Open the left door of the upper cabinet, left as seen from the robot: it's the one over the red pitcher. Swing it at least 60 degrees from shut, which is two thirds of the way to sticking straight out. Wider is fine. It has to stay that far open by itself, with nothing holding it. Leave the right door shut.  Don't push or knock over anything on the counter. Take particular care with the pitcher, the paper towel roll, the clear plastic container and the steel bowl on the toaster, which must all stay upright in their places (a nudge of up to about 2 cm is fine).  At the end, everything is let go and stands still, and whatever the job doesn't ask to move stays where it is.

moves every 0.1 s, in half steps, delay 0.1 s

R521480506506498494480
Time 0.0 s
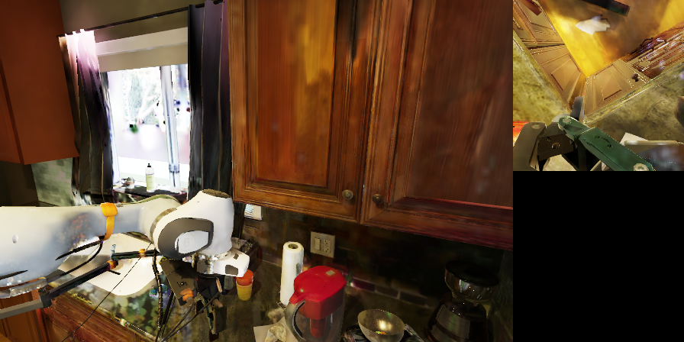C513 R473632376490599495447499584082e386558305

R544462514513494488480
R579430524524490478482
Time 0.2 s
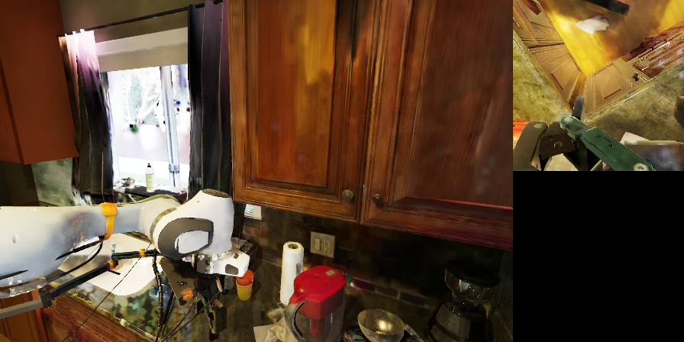C513 R473631377491599496446499584076e386558305

R603406529532486469491
R618390530537482465500
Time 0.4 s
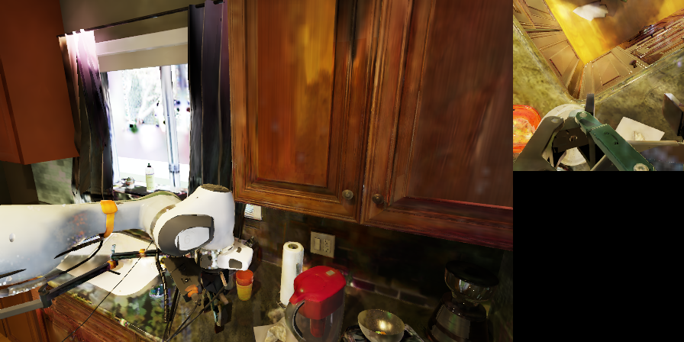C513 R481625380499600503444497583062e386558305

R621384532539482465500
R620384534539480465500
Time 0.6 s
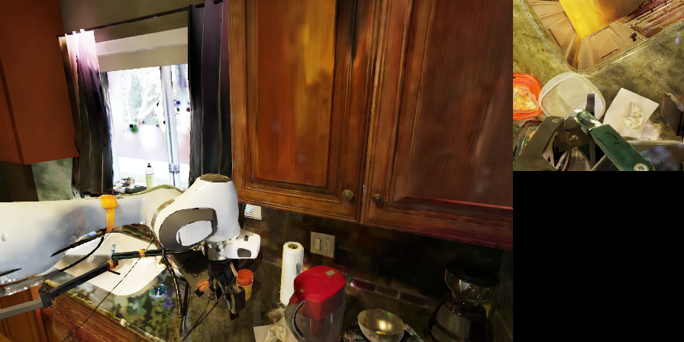C513 R490617382508599513440494580062e387558304

R618384537539480465500
R621386538539480463500
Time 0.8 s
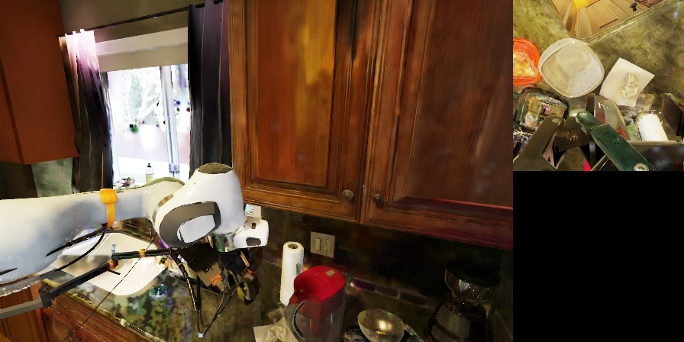C513 R499608384517596523436492577062e387558304

R624388541539480463500
R624390543537480465500
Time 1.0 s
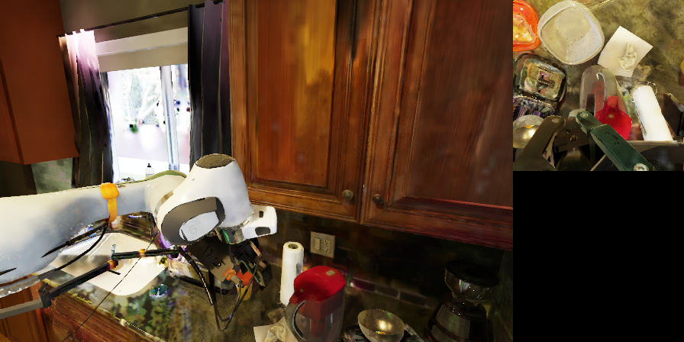C513 R505602386523592531433492574062e389557303

R625390545537480465500
R627390546537480463500
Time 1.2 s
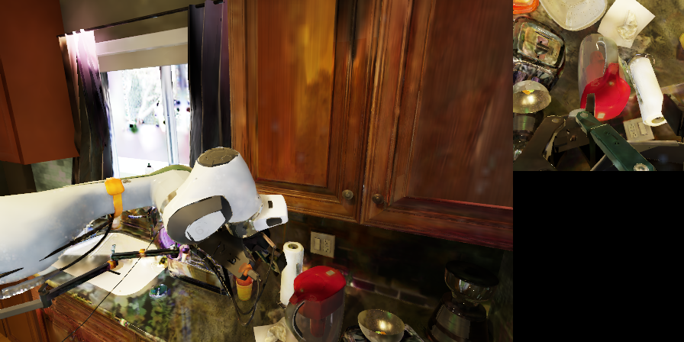C513 R514593389530586541430491571062e391557304

R627388546537480463500
R627388546537480463500
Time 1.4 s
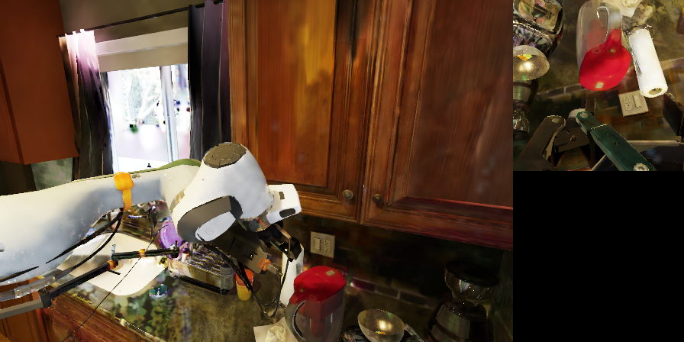C513 R523585391536579550426491567062e395557305

R629386546536480462500
R632384547536480462500
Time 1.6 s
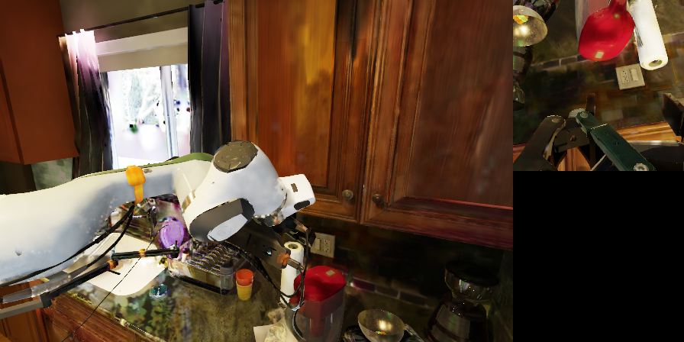C513 R533575395541567562422491562062e401557306

R634384546536480460500
R627390544534482462500
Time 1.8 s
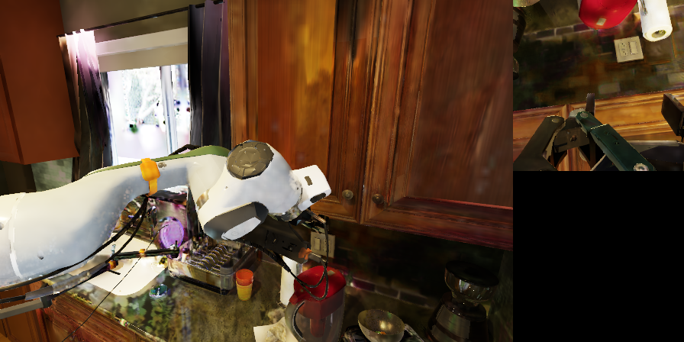C513 R540569397543560568419492558062e405557308

R622396544532484463500
R602414537525486467500
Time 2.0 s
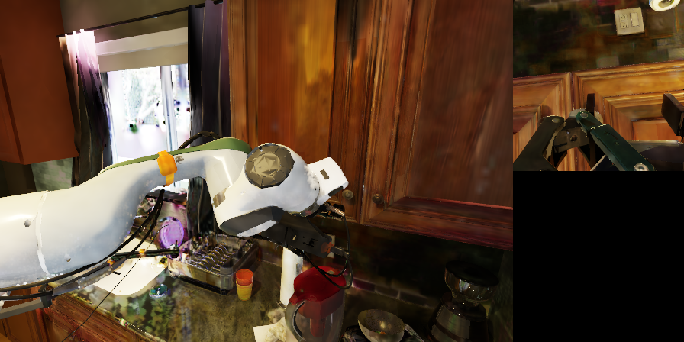C513 R550560400545547576416494553062e412558311

R586426534519488473500
R558450524511492480500
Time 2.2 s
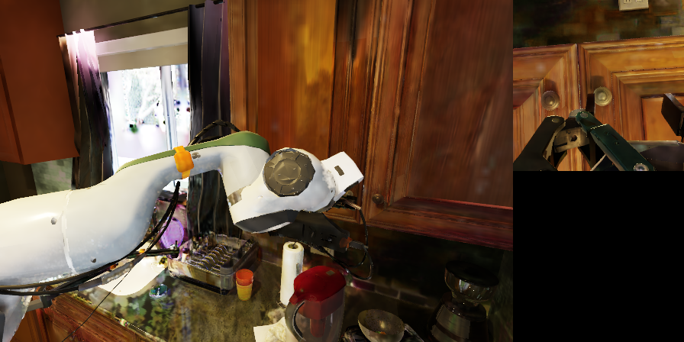C513 R555556401545541579414496551062e416559314

R536468516507496487500
R518480511501496491500
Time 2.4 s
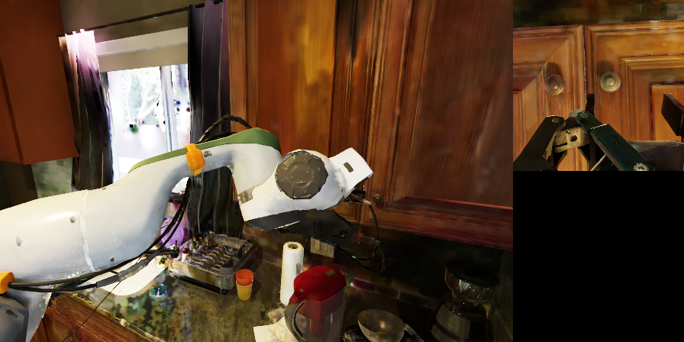C513 R559553403546537581413498550062e420560316

R510486505500498494500
R507488502
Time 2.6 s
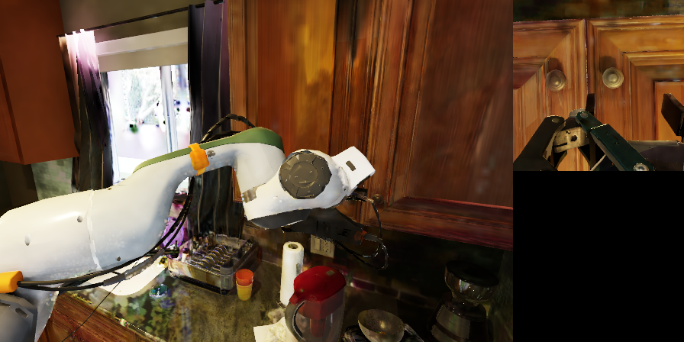C513 R560552404546536581413498550062e421561316

R504492501
R504496501
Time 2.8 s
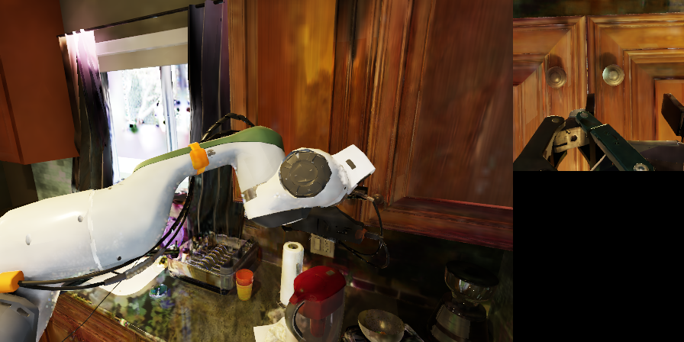C513 R560551404546535581413499550062e422561317

hold
hold
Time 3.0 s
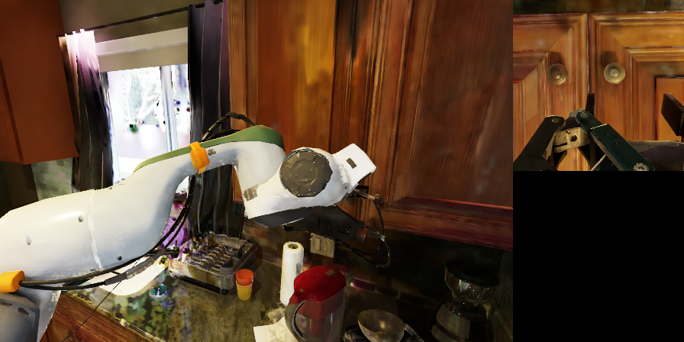C513 R561551404546535582413500549062e422561317

hold
hold
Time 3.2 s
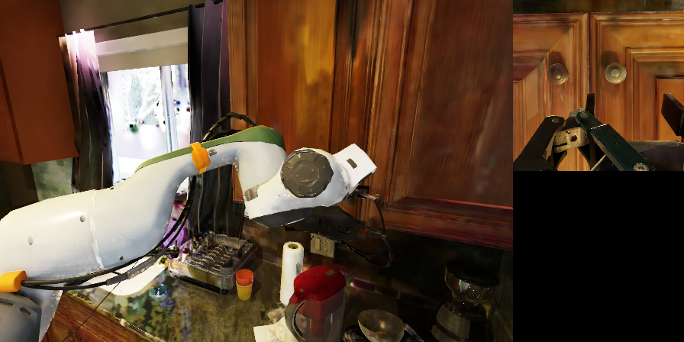C513 R561551404546535582413500549062e422561317

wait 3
R513512521
R529526545
R542536562
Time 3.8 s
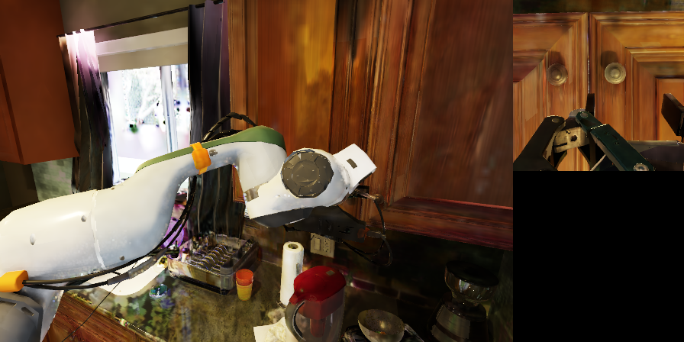C513 R561551405546535582413500549062e423561318

R543532558
R544526555
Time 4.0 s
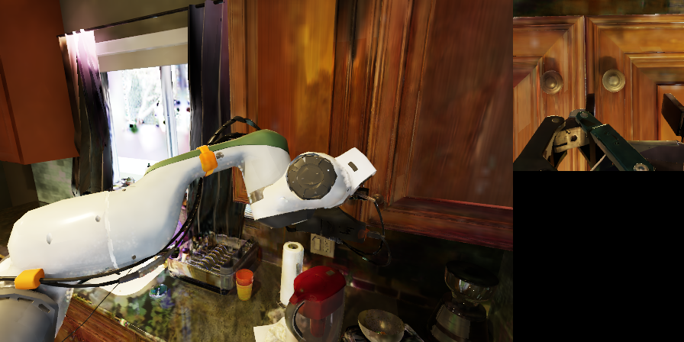C513 R563554409545536582412500548062e425562320

R540514548
R536508543
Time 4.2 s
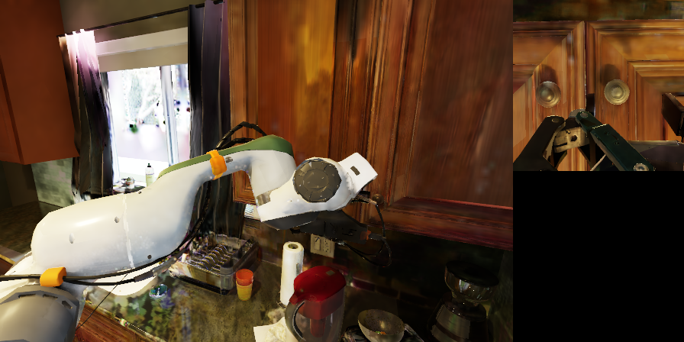C513 R565557413544536582412500548062e429564322

R531504540504504499500
R529502533504504499500
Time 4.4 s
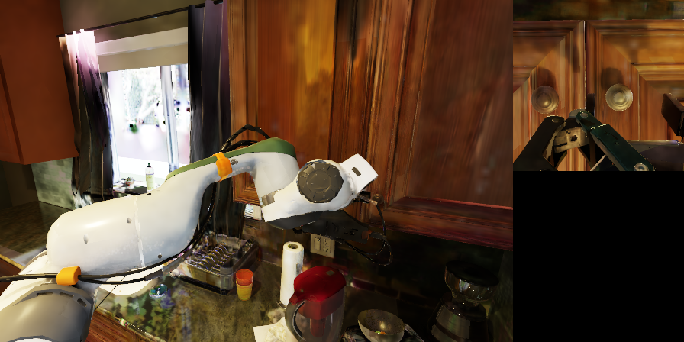C513 R567559416544536582412501547062e431565324

R525500528504506501500
R522500523504506501500
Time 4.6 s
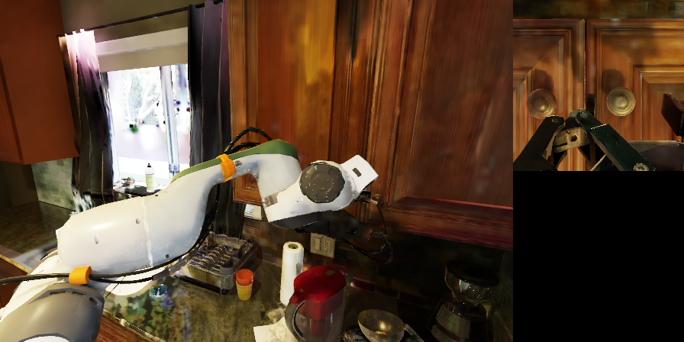C513 R569560419544536582412501547062e433567326

R519500521504506501500
R519500519505506503500
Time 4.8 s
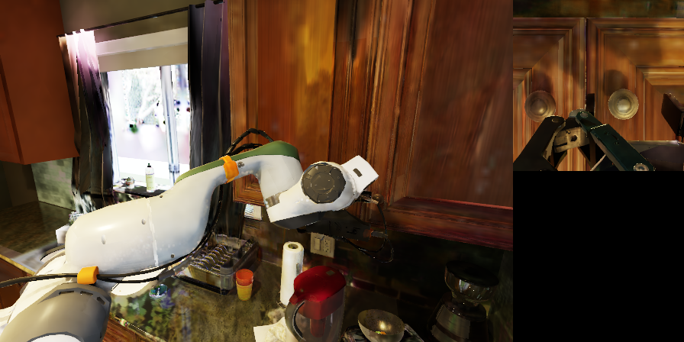C513 R570560420544536582412502547062e435568327

R515498516505506503500
R514496512505506503500
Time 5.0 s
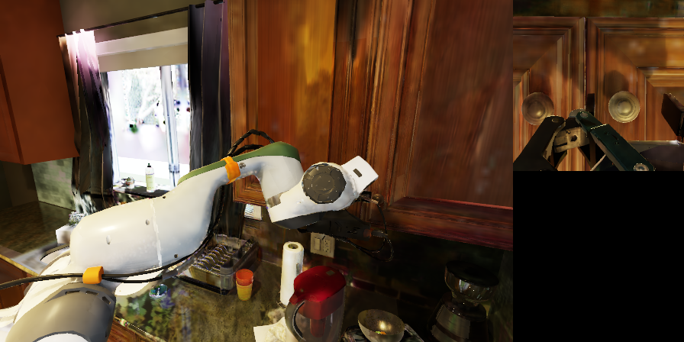C513 R570560421544536582412502547062e435568328

R513496508505506503500
R510494505505506503500
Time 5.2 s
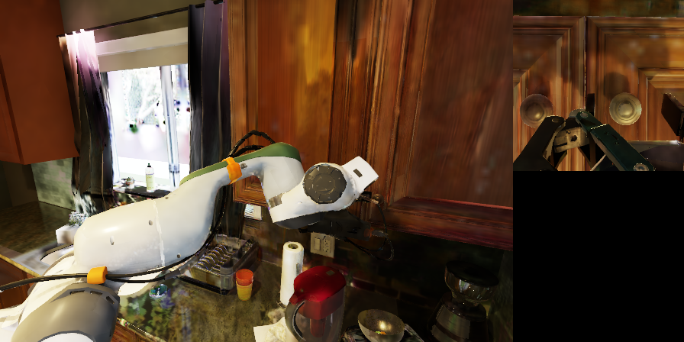C513 R571561422544536582412502547062e436569328

R509494503505506503500
R508494504505506503500
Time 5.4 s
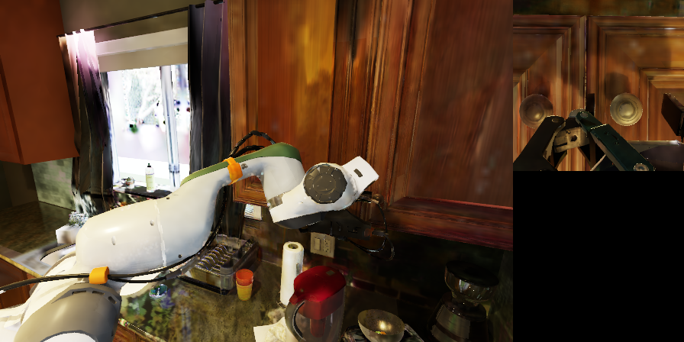C513 R571561422544535582412502547062e436569328

R508496504506506505500
R508498504503506503460
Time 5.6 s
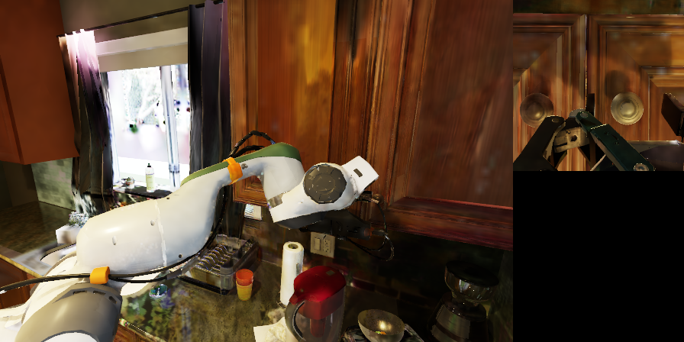C513 R572560423545535582412502548062e436569329

R506500500501504504460
R506500498501502502460
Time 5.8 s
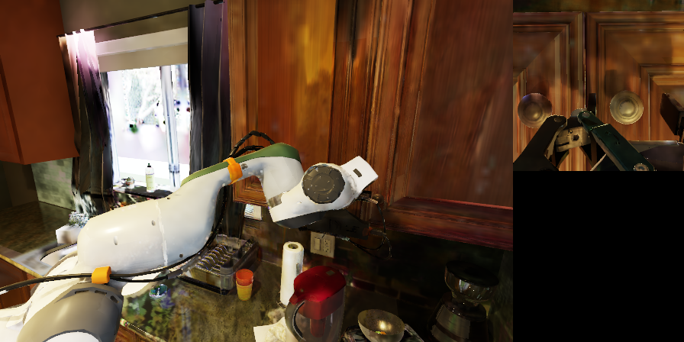C513 R572560423546534582412500548051e437569329

R505500496501502502460
R505500494500502500460
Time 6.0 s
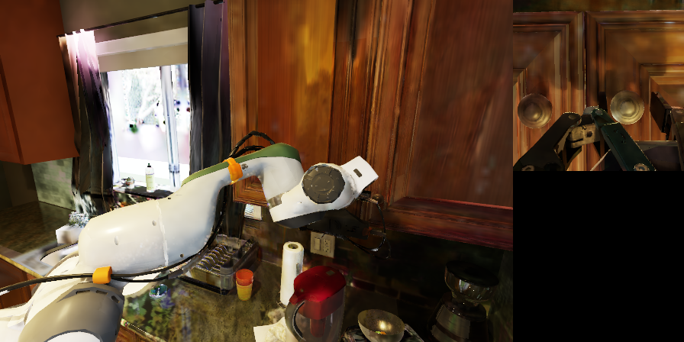C513 R572560423546534582413500549038e437570329

R501502497500502500467
R499502498498500501469
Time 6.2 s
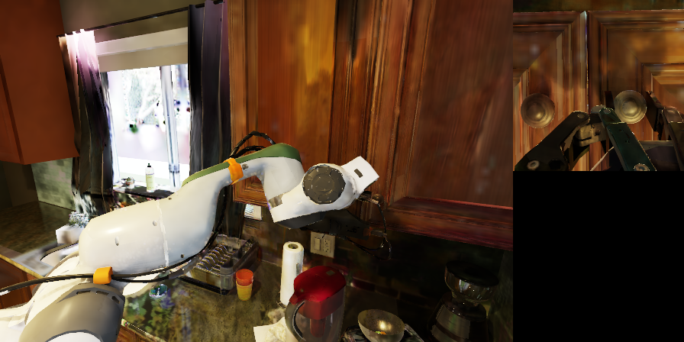C513 R572560423546534582413500549031e437570329

R499502498498500501469
R499502498498500501469
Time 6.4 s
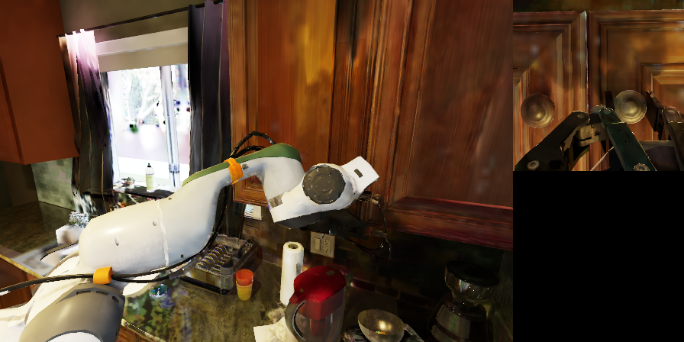C513 R572560423546534582413500549031e437570329

hold
hold
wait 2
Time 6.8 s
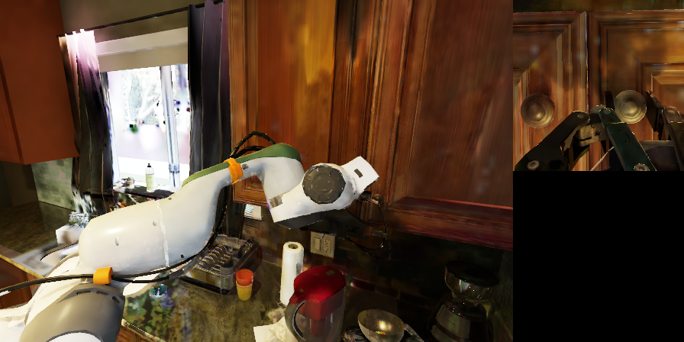C513 R572560423546534582413500549031e437570329

hold
hold
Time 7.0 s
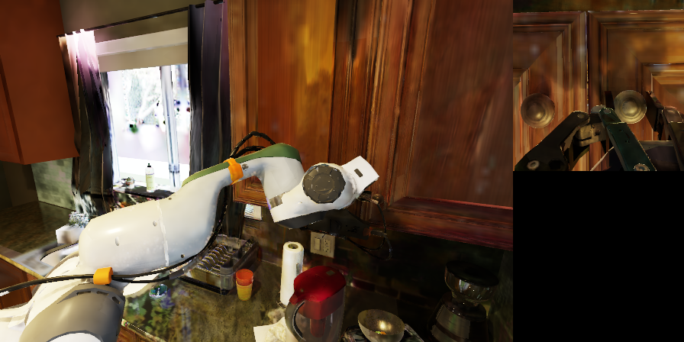C513 R572560423546534582413500549031e437570329

hold
hold
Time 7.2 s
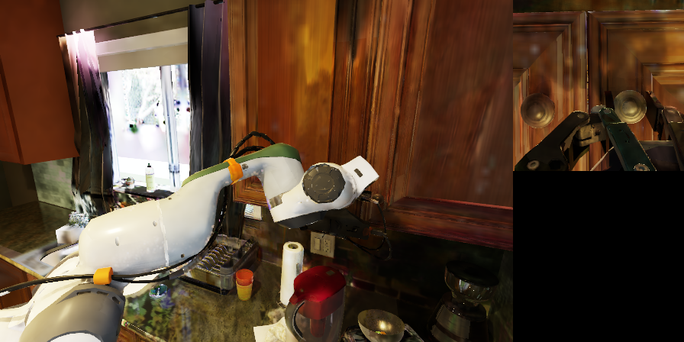C513 R572560423546534582413500549031e437570329

R491502486500504500490
R484502476500508500490
R467502449500516500490
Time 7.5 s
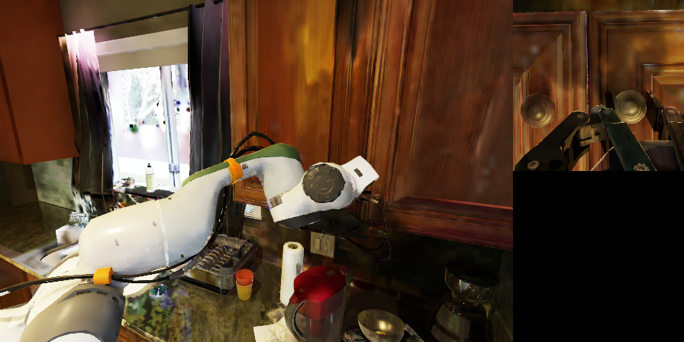C513 R572560423546534582413500549031e437569329

R450502426500524500490
R447502424500524500490
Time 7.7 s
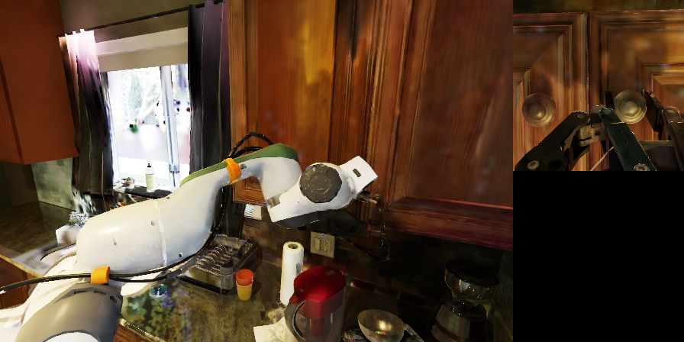C513 R571560422549534580415500553031e434568327

R433502412501526502490
R422502405501528502490
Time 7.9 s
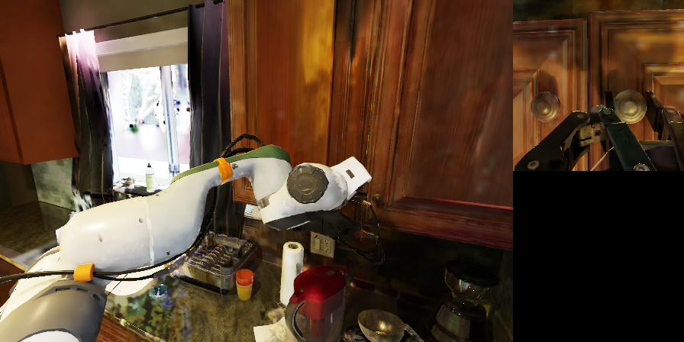C513 R569560418554535577418501557031e429565325

R414502399501530502490
R423502413503524501490
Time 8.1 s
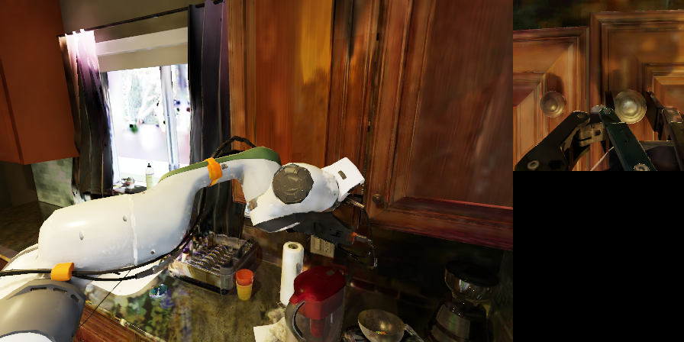C513 R566560414557535574421501561031e425563322

R417502415503524501490
R411502415502526499490
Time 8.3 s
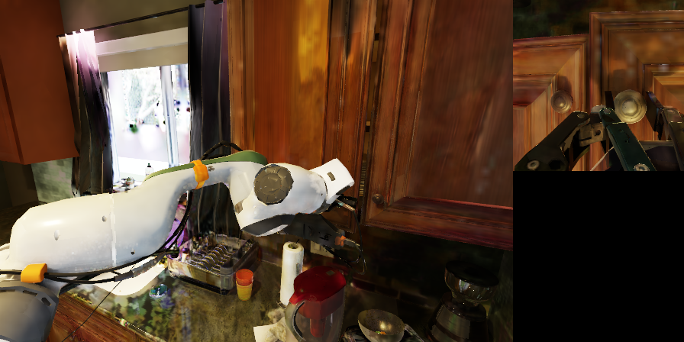C513 R563560409562535570425501566031e419560319

R401502411502528499490
R414502424504522499490
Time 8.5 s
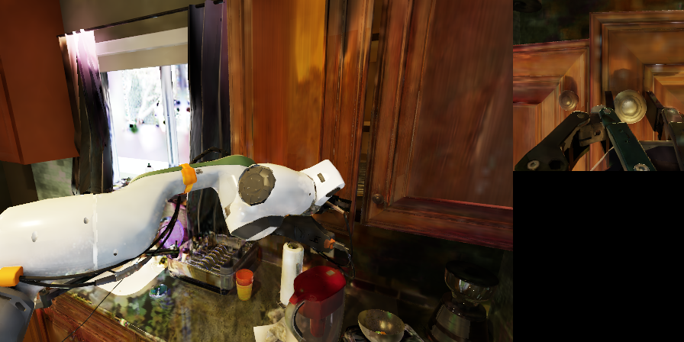C513 R559560405566535566429501571031e414559315

R408502426504522501490
R402502426503524501490
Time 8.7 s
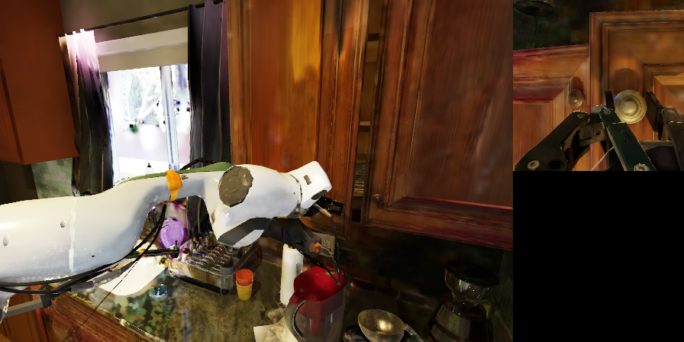C513 R554560401570535562434501575031e409558312

R392502423503526501490
R405502435502522499490
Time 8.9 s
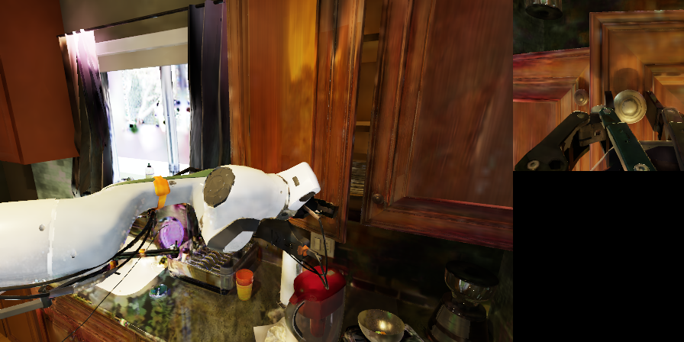C513 R550560397574535558438501578031e403557309

R399502439504522499490
R394502441502524499490
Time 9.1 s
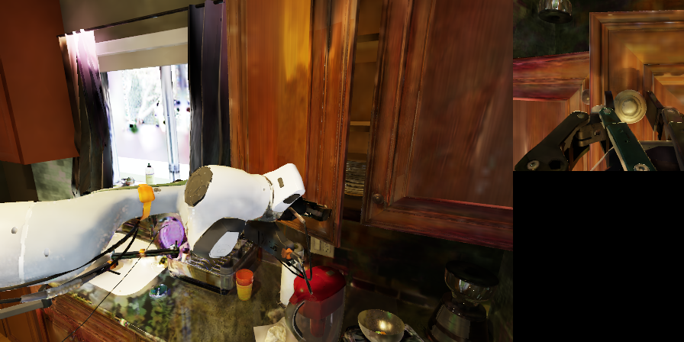C513 R544560392577535553444501583031e395557308

R384502438502526499490
R399502450502522499490
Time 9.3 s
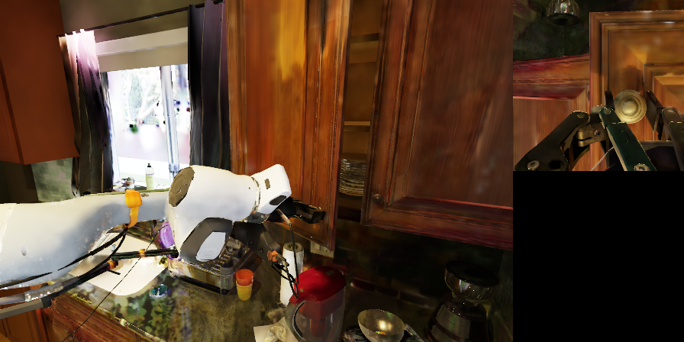C513 R540560390580535549447501585031e390557308

R393502452502522499490
R388502455502524499490
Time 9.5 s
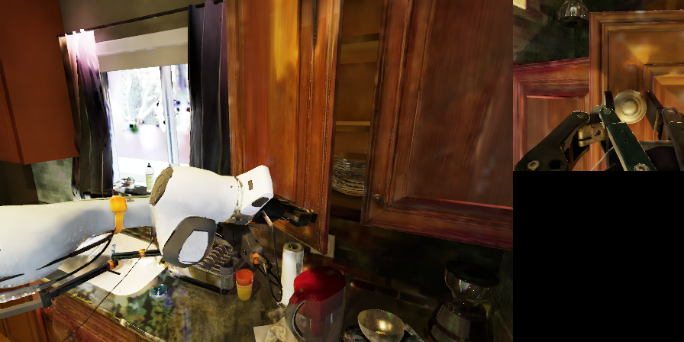C513 R535560386582535545452501588031e382558309

R379502454502526499490
R394502464502522499490
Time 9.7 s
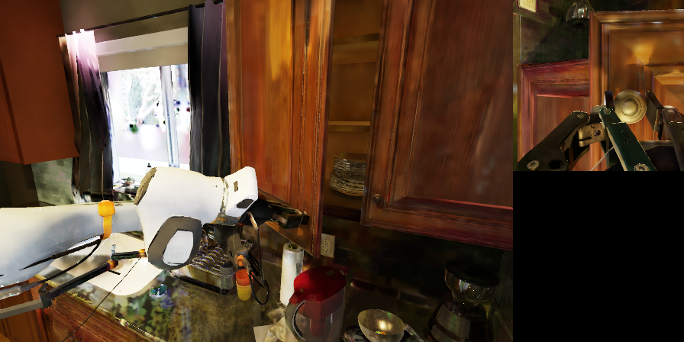C513 R530560384585535540457500590031e375560310

R389502465500524500490
R384502469500524500490
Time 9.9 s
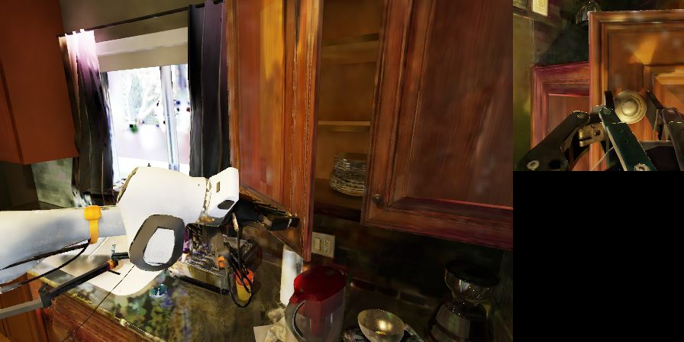C513 R523560381588534534464500593031e365564313

R375502470500526500490
R394502476500522500490
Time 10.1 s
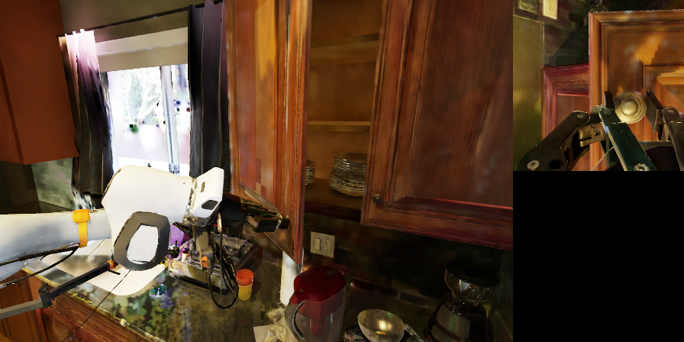C513 R518560379589535530468500595031e360567315

R390502482502522499490
R386502485501524497490
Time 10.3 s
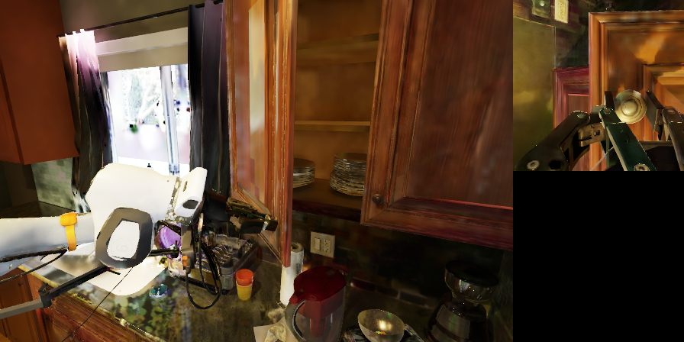C513 R512560377590535524474500597031e353572318

R379502487501526497490
R397502492501520497490
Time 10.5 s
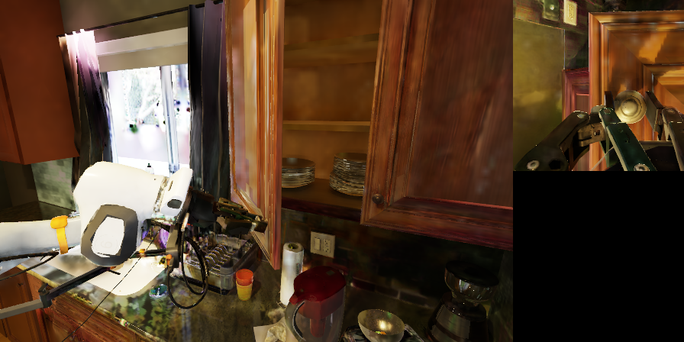C513 R506560376592535519479500598031e347577321

R392502496501522497490
R391502500501522497490
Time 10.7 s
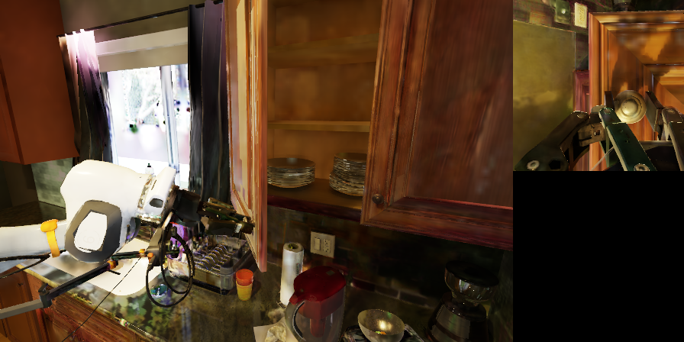C513 R498560374593535512487500599031e340584324

R384502503501524497490
R403502505501520497490
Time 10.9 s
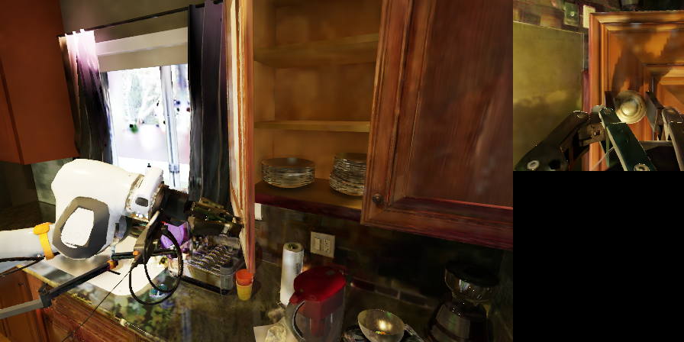C513 R494560374593535508492500600031e337588325

R399502511501520497490
R398502515500520500490
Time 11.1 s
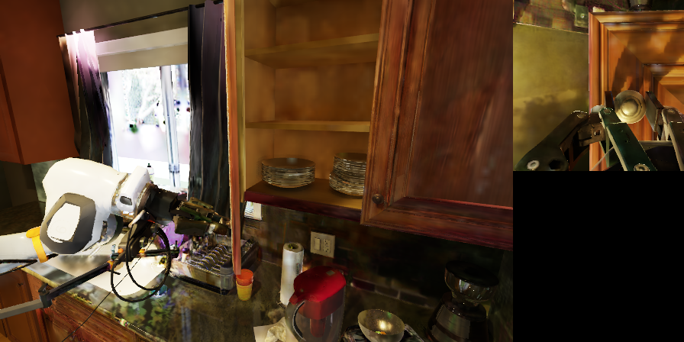C513 R487560373594535502498500600031e333595327

R390502517500524500490
R409502518500518500490
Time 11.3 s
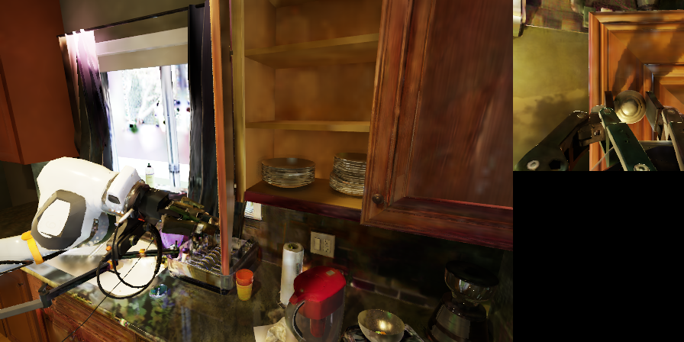C513 R481560373594534496504500600031e330600328

R407502523500518500490
R405502525500520500490
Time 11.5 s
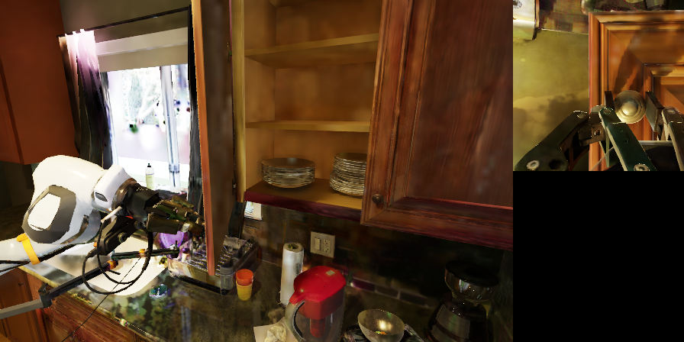C513 R475560374593534491510500600031e328605330

R396502530500522500490
R415502529500516500490e489534504
